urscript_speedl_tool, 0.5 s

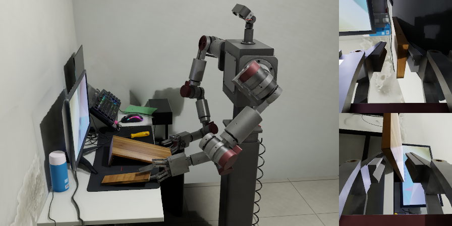R -31 860 1824, -66 -9 -74, 12 -99 2, 34. L -114 816 1454, -96 21 -19, 21 98 -1, 31. Camera 856, 0 34 94, 100 0 0

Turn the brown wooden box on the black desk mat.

speedl(in_tool([0.001, 0.004, -0.046, 0.00, 0.00, 0.00]), a=5) # right
rq_move(148) # right
speedl(in_tool([0.005, 0.002, -0.003, -0.17, 0.01, 0.05]), a=5) # left
rq_move(148) # left
